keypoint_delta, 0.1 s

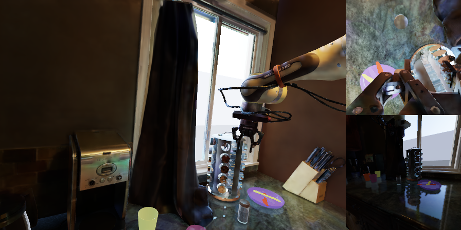R 355 202 769, -2 100 2, -85 -3 53, 49. Camera 523, 1 9 100, 100 -8 0

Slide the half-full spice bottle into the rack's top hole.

R506533472525501502472498503
